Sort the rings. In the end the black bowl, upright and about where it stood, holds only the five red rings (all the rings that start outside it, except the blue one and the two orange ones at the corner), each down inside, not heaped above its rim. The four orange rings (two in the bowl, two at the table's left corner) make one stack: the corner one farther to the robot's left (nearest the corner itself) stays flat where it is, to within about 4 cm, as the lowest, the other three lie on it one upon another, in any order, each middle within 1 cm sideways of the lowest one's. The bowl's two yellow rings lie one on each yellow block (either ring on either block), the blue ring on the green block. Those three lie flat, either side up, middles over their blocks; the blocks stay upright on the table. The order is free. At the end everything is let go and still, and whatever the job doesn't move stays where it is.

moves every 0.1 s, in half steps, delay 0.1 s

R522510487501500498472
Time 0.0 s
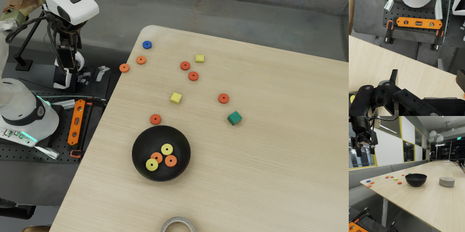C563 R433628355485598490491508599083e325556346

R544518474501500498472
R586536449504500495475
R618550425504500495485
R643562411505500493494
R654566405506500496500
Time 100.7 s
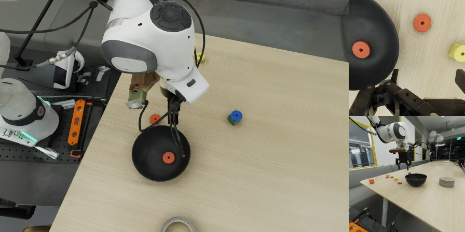C563 R500659339501600504507496600082e391542344

R529542653492508503500
R535542655492508503500
R543542656493508502500
R549542658493508502500
R550548648493506502500
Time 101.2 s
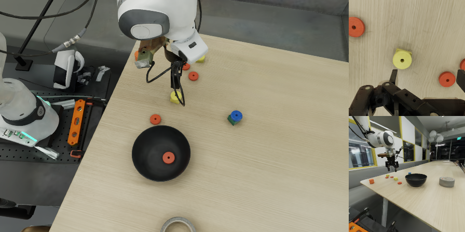C563 R502665371500600503510497599084e398544349

R550554639493506502500
R546564603493506502500
R541572571494506500500
R534568534494506500500
R530562511494504500500
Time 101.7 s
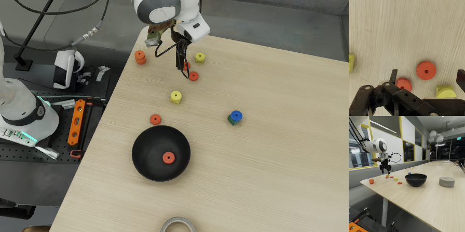C563 R506675395500600503511497599084e409549356

R525546501494504500500
R522534500494504500500
R520522497494504498500
R519512496494504498500
R517508496494504498500
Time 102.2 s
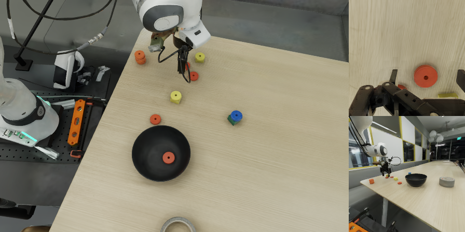C563 R508681396499600503512497599083e414552357

R517506496494502500500
R514506497494502500500
R514506497494502500500
R511508498
R507506498
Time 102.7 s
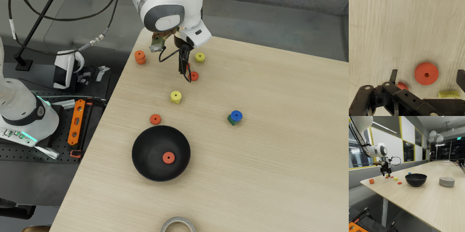C563 R509681395500600501512499599083e415552357

R502504501
hold
R496498499
R496496499
R497496497
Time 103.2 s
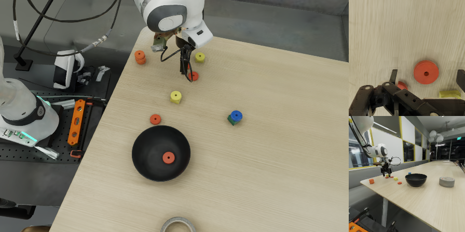C563 R510682396500600500513500599083e416553358

R497498497
R496498499
hold
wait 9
R498498499500500500460
R498498499500500500460
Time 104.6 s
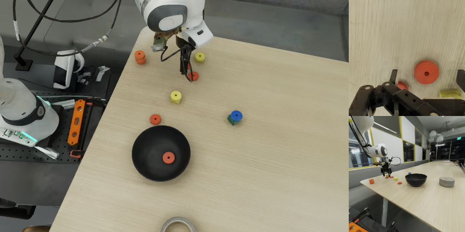C563 R510682396499600500513500599080e416553358

R498498499500500500460
R498500499500500500460
R498500499500500500460
R496500499500500500460
R498500499500500500460
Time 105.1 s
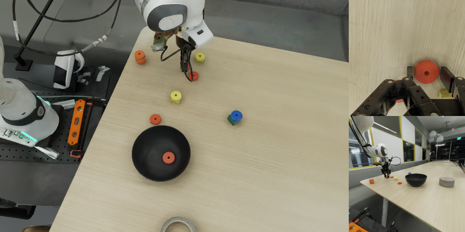C563 R510682396500600500513500599040e416553357

R498500499500500500463
R500502500500500500463
R500500500500500500463
hold
R500476496
R498452493
R489434462501498498490
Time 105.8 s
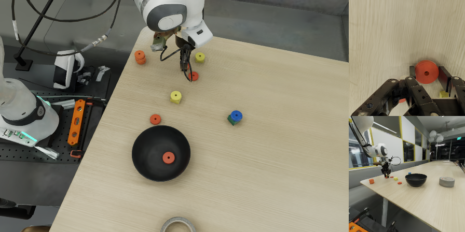C563 R509681395499600500513500599036e415552357

R483424433501494498490
R468430389502490501490
R456440359502486501490
R447452343504484501490
R441460340506482500490
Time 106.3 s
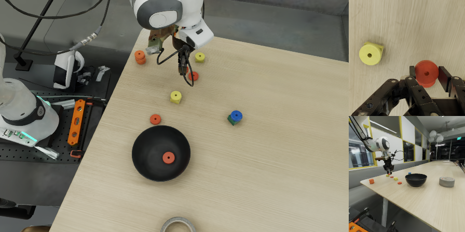C563 R506669379500600497508503600036e405547352

R440462344506480500490
R440462349506478500490
R443462352506478500490
R445460353507478498490
R449462354507478498490
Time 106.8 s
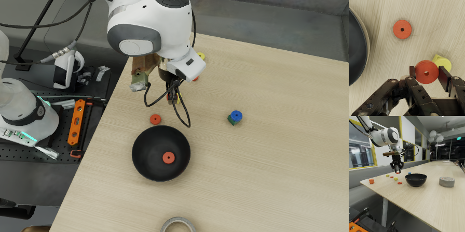C563 R495662343499600497494503600036e390542345

R451462353507478498490
R453468354507478498490
R456472352507480498490
R464498371505484498490
R472520389503486497490
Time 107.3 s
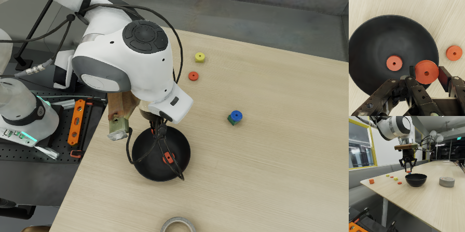C563 R486657316499600499484501599036e382540341

R484560425503490499490
R497592452501492498490
R513604473500494496490
R521604484
R525586490
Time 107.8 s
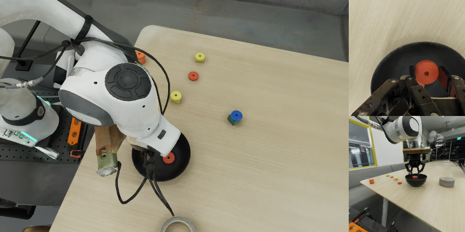C563 R480669303498600499478500598036e385541339

R525566490
R527546491
R527534491
R524522492502502494490
R524516492502502494490
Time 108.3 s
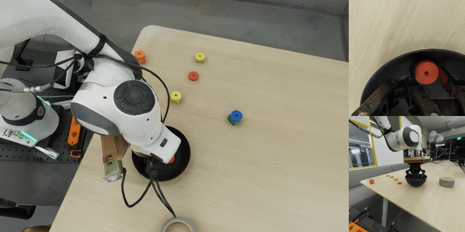C563 R480677303497600499478500597036e392542338

R524510492502500494490
R524508492502500494490
R524508492502500494490
R524508492502500494490
R523508491
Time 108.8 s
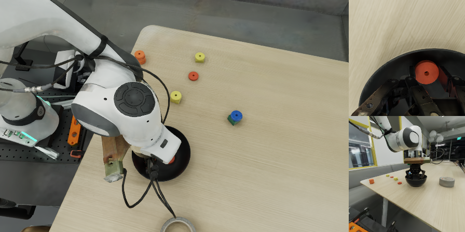C563 R481678303498600500478500598036e393543337

R516506491
R512504492
R508502495
R503498497
R500498500
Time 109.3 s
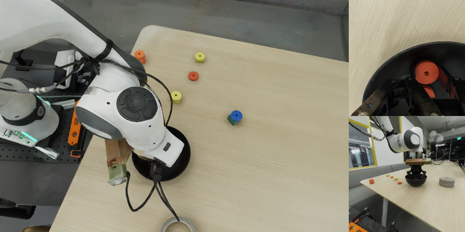C563 R483679302499600500478500598036e395543337

hold
R497498503
R497498503
R497498503
R497498503
R497498503
R497498503
R497498503
R497498503
R497498503
R497498503
R497498503
R497498503
R497498503500502500515
R497498503500502500515
R497498503500502500515
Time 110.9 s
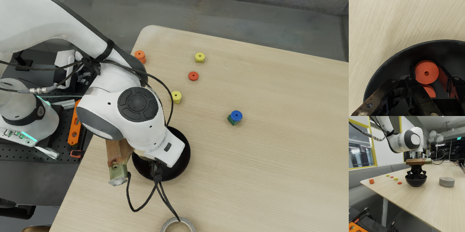C563 R483679302500600500478500598041e395543337

R497498503500502500510
R497472501
R497446501
R502406507
R506372511
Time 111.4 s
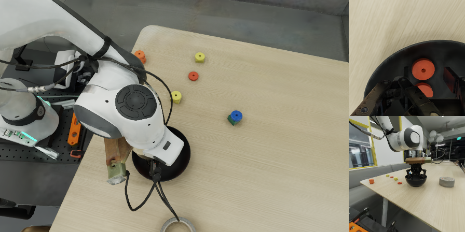C563 R483676303500600501478499598051e392543338

R519378533
R529398554
R543444594495500502532
R556484622494500504532
R567514639494500504529
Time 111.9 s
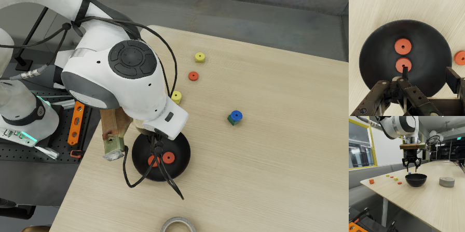C563 R487657317502600503478498598063e382541341

R575532646494500504520
R582540645494502504511
R591546644
R597550644
R600552647
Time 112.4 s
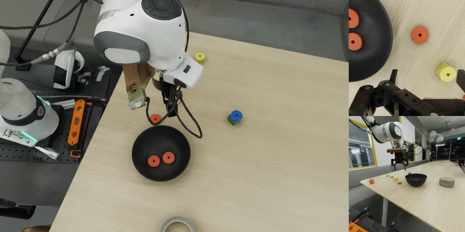C563 R495660344500600501477499597083e388541344

R603554651
R603556651
R598562640
R594568628
R580576593
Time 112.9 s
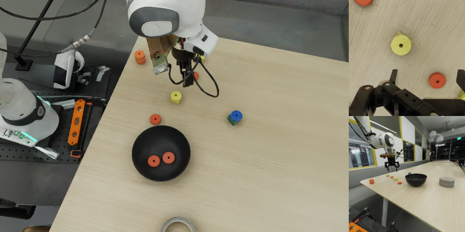C563 R507666373499600502478498597083e403546350

R569584561
R553580529
R543572510
R535556503
R532544501
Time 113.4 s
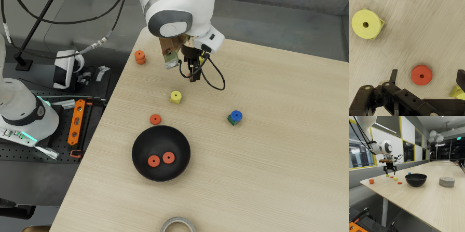C563 R513677383498600502478498598083e414551354

R528532500
R526524499
R526520499
R526518499
R526518499
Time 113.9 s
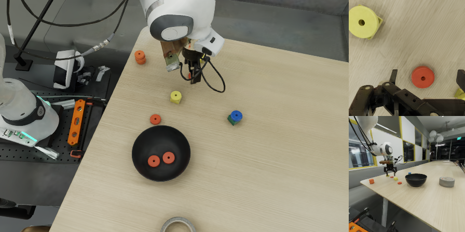C563 R514680383498600502478498598083e417553354

R522518500
R515516501
R508510501
R504502500
R501496498
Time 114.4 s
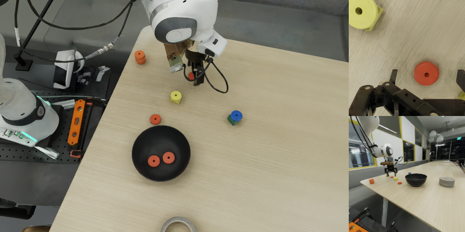C563 R517683384499600500479500598083e419555355

R499494497
R497494497
R494496498
R494496498
R494496498
R494496498
R494496498
R494496498
R494496498
R494496500
R492498499
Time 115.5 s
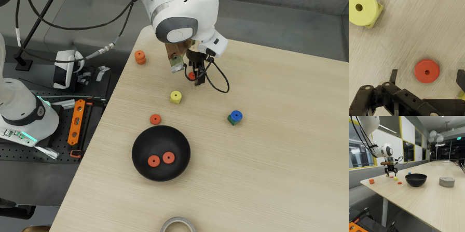C563 R518682384500600500479500598083e420555355

R492498499
R492500499
R494500498
R496500499
hold
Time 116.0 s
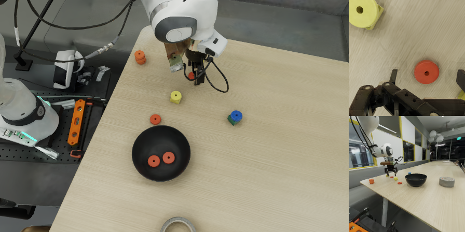C563 R517682383500600500479500598083e419555355

hold
hold
hold
R500500500500500500460
R500500500500500500460
R500500500500500500460
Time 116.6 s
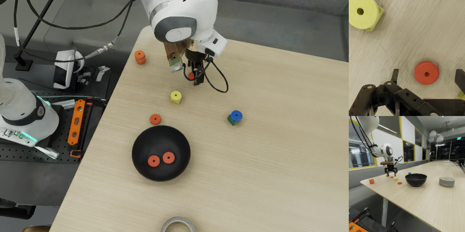C563 R517682383500600500479500598075e419554355

R500500500500500500460
R500500500500500500460
R500500500500500500460
R500500500500500500460
R500502500500500500463
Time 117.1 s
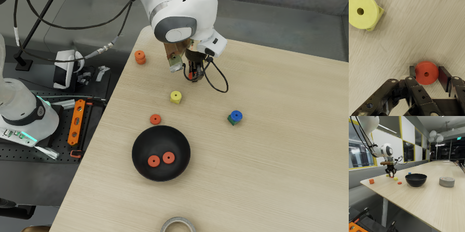C563 R517682383500600500479500598036e419554355

R500502500500500500463
R499478497500500500463
R500452496
R492432465
R484420436501502498490
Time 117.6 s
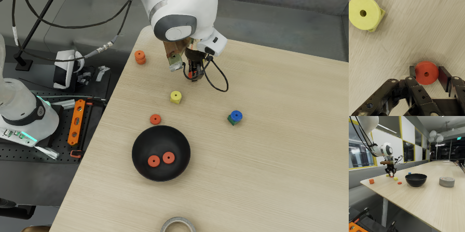C563 R516679383499600499479501598036e417553354

R472424393503504499490
R459434362503504499490
R448444345504506500490
R444452344506508500490
R443454347506508500490
